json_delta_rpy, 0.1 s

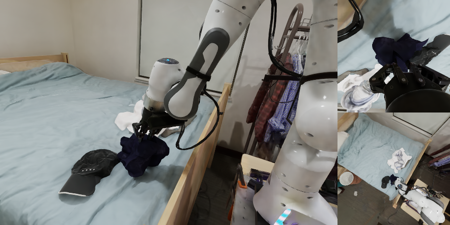R 507 -51 248, 24 -5 -97, 55 83 9, 35. Camera 201 491 661, 33 -85 -41, -91 -40 9

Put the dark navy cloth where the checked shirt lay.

{"arm": {"position": {"x": 0.3, "y": 1.0, "z": 10.8}, "rotation": {"roll": 0.0, "pitch": 0.5, "yaw": 0.8}, "grip": 0.51}}
